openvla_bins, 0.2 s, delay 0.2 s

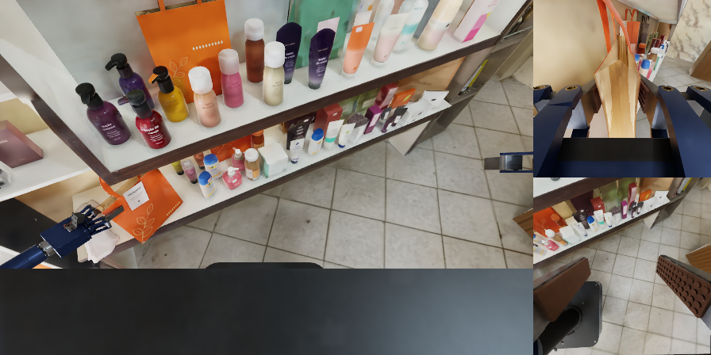R 439 -25 458, 2 -2 100, 100 0 -2, 75. L -477 92 797, 55 -51 66, 83 43 -35, 35. Base. Camera 925, 1 -53 -85

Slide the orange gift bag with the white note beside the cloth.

128 128 128 128 128 128 255 128 127 127 128 128 128 0 128 128 128
